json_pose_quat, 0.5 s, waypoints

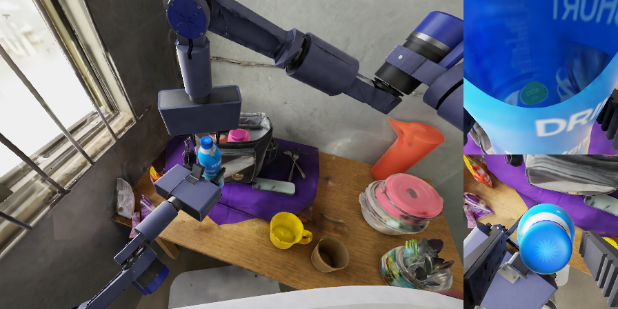R 402 8 417, 21 1 -98, 3 -100 0, 49. L 403 0 306, 77 -62 -14, -63 -78 0, 60. Base. Head -8 50. Camera 47 -10 769, 65 -8 -76, -12 -99 1
{"right": {"position": [0.402, 0.008, 0.417], "rotation": [0.001, -0.994, -0.016, -0.107], "gripper": 0.049}, "left": {"position": [0.403, 0.000, 0.306], "rotation": [0.219, 0.712, -0.252, 0.618], "gripper": 0.060}, "base": [0.000, 0.000, 0.000], "head": [-0.140, 0.872]}

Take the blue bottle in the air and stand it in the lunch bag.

{"right": {"position": [0.402, 0.008, 0.413], "rotation": [0.002, -0.994, -0.018, -0.109], "gripper": 0.012}, "left": {"rotation": [0.219, 0.712, -0.251, 0.618], "gripper": 0.044}, "head": [-0.139, 0.871]}
